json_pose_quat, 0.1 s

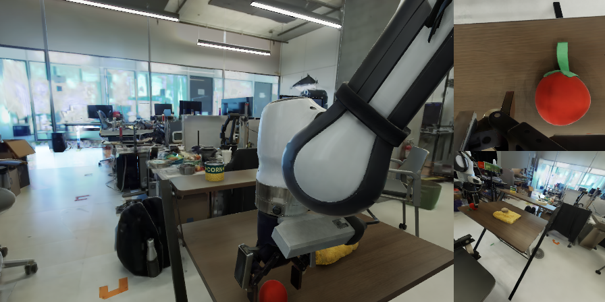R 558 284 28, -1 1 -100, 0 100 1, 90. Camera 262 514 355, 90 -40 -17, -40 -92 2
{"arm": {"position": [0.558, 0.284, 0.028], "rotation": [0.005, 0.000, -1.000, -0.004], "gripper": 0.090}}

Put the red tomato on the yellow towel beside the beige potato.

{"arm": {"position": [0.562, 0.285, 0.025], "rotation": [0.002, 0.000, -1.000, -0.003], "gripper": 0.086}}
